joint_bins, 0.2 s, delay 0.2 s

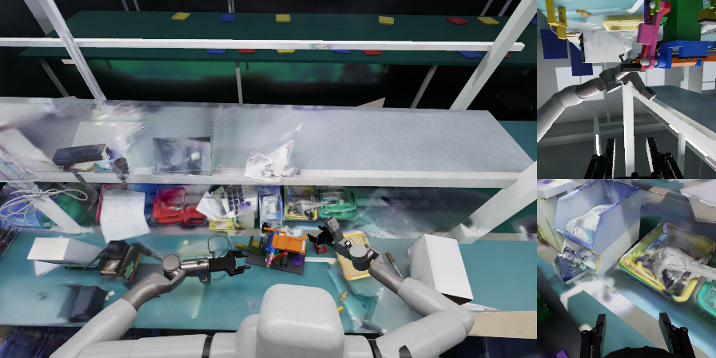R joints 52 65 -80 -103 65 9 -2, 511 -162 115, 67 54 -51, 63 -77 0, 62. L joints -106 94 129 -119 112 13 48, 305 140 268, 21 -96 -20, 98 22 0, 37. Camera -52 57 1192, 63 0 -77, 2 -100 1

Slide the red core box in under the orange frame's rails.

116 121 139 116 153 145 75 234 128 128 128 128 128 129 128 138
